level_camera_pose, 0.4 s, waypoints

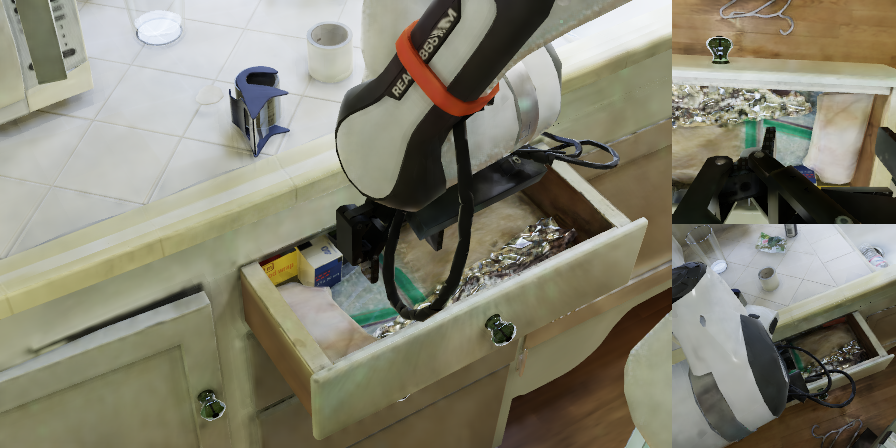R 67 759 665, 1 100 0, -84 1 -54, 75. Camera 757, 0 73 68, 100 0 0
R517690416501600500416501446075

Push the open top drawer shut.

R529708403500600500414500449075
